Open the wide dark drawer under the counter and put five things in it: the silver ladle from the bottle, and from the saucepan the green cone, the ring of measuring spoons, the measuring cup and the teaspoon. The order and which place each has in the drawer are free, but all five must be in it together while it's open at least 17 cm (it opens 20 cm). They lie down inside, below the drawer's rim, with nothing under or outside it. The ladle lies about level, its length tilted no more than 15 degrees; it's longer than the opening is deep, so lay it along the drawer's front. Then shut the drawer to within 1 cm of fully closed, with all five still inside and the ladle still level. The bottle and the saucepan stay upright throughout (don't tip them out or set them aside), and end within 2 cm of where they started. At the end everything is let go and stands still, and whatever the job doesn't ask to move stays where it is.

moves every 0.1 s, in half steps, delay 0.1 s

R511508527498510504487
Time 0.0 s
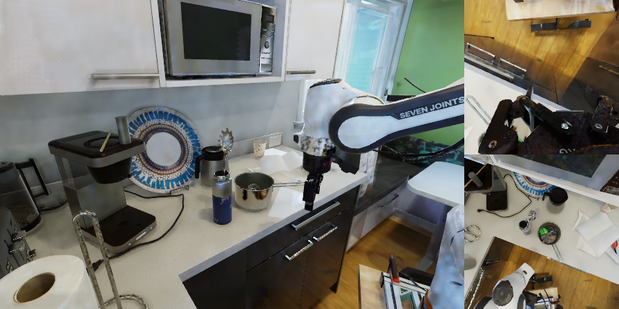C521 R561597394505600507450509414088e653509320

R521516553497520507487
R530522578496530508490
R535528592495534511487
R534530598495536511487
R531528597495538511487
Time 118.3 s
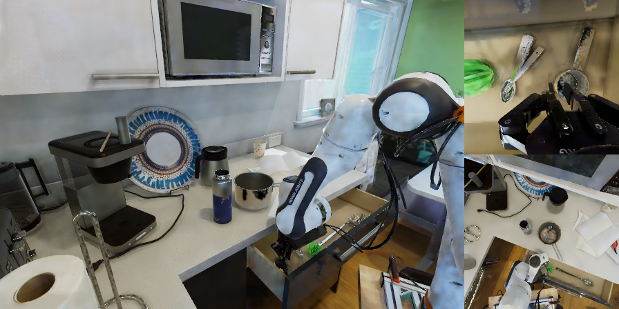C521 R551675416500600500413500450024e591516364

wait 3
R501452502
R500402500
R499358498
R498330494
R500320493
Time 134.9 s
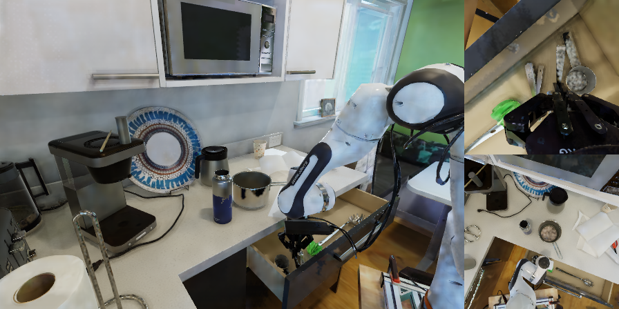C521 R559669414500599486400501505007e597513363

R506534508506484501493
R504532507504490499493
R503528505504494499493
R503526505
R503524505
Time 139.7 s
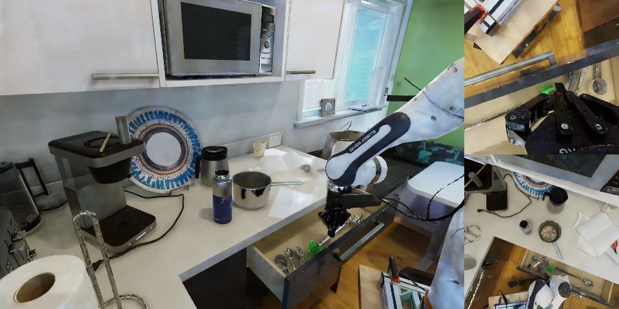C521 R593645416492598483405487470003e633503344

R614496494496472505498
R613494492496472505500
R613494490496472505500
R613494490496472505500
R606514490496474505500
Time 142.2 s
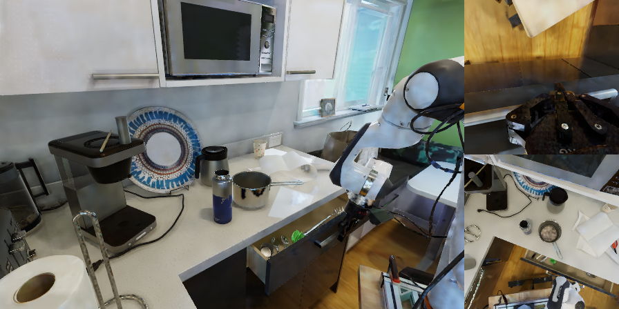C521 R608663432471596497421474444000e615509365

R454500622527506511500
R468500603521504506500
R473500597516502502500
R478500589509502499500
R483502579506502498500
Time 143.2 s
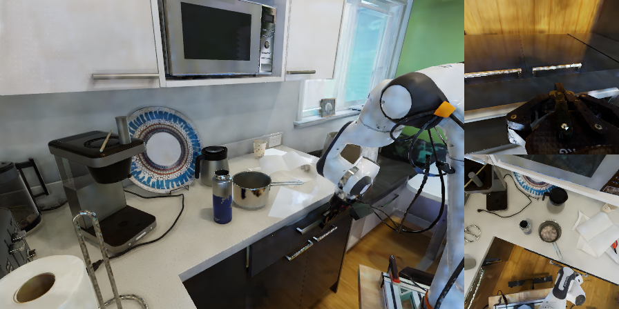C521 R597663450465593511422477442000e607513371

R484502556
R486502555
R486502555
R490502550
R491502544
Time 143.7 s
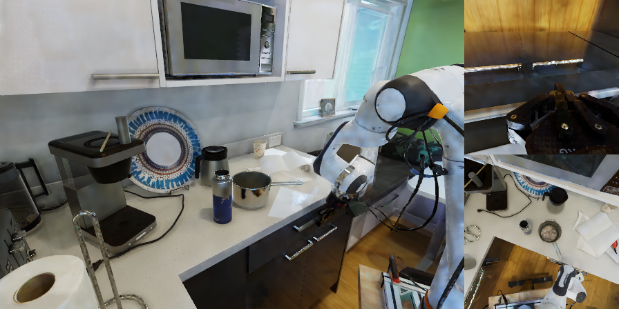C521 R595663454465593511422477442000e605514373

R493502540
R496502537
R497502535
R497502535
R498502533
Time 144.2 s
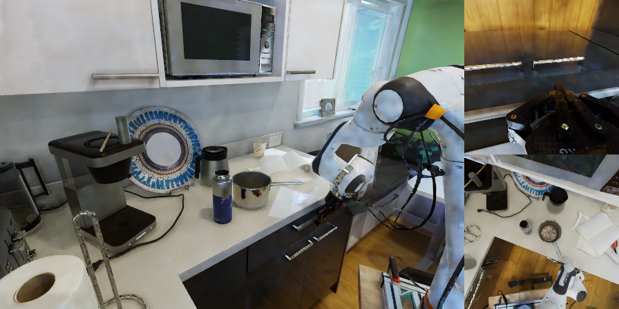C521 R594663455465593511421477443000e605515374

R499502527
R499500517
R498496511
R494494509
R494492509
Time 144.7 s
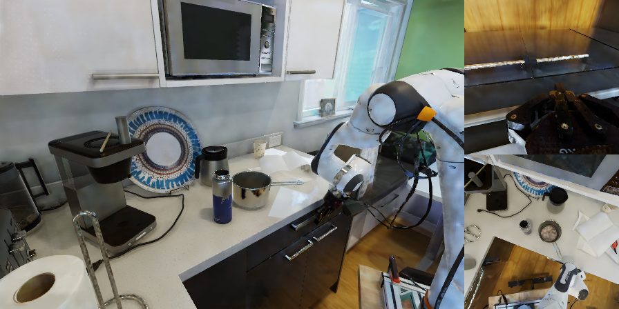C521 R595664458465593511420477444000e604517376

R493492507
R493492507
R493492507
R493492507
R493492507
R493492507
R493492507
R511488483502498499514
R528482460502498499513
R528482460502498499511
R531438446502498499528
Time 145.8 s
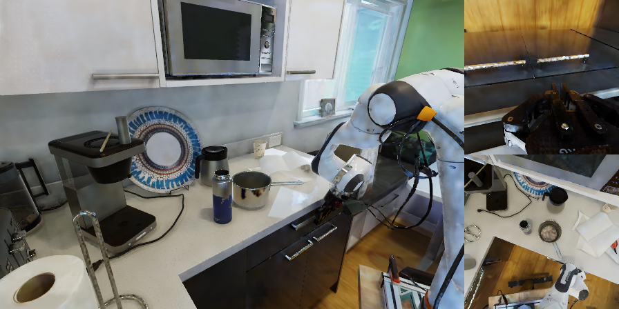C521 R596664458465593511420477444013e605516375

R537396432502496499527
R535358426500498500540
R520382429502500503539
R510374421502500506529
R505392417500498507535
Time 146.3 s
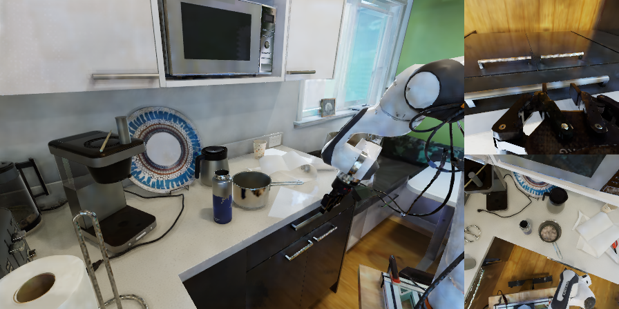C521 R602646457468594512420480444050e617508363

R505396420498498504526
R499430426497498507516
R496464436497498507506
R492496441496496505500
R492516445495494503500
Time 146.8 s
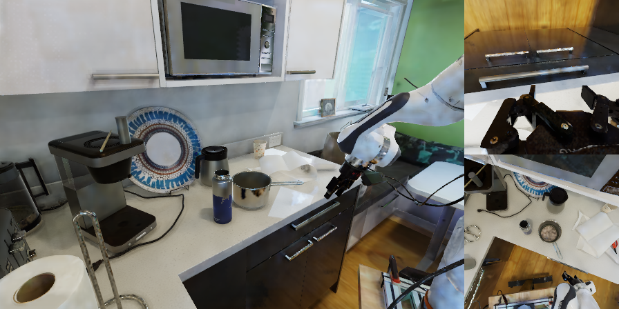C521 R604628453467593514419480445080e633503346

R490524449494494502500
R492522452496494501500
R492516459496494501500
R494508473
R496500486
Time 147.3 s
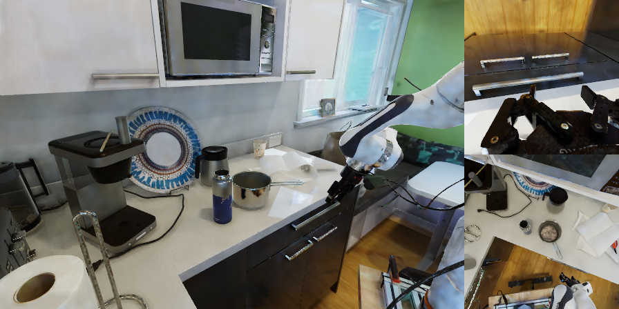C521 R603631448466593511420478444080e634503344

R498496497
R499496503
R501498504
R502502503
R502504503
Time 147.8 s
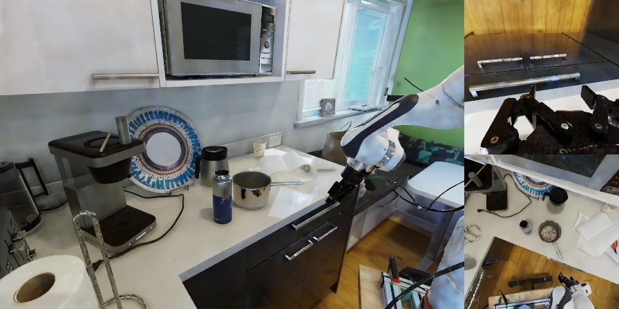C521 R602630446465593511421477443080e635503343

R502504503
R502504503
R502504503
R502504503
R501504504
R501502504
R501502504
R501500504
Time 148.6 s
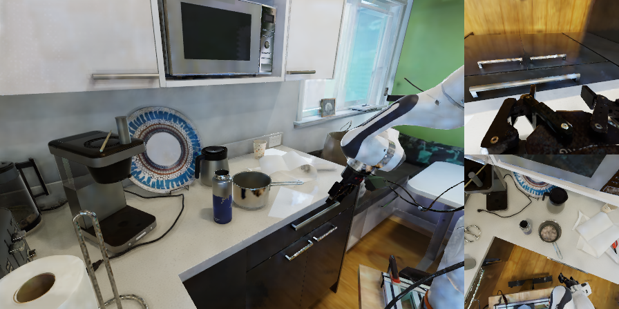C521 R603631446465593511421477443080e635503343

R501500504
R502498506
R501498504
R501498504
hold
hold
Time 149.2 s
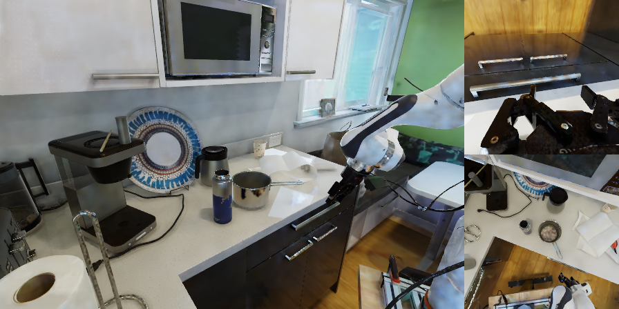C521 R603631447466593511421477443080e635503343

hold
hold
hold
hold
hold
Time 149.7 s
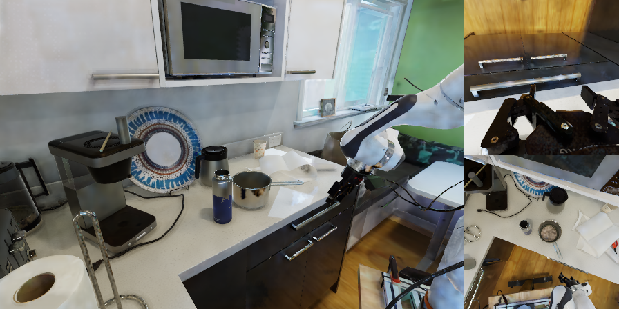C521 R603631447466593511421478443080e635503343

done
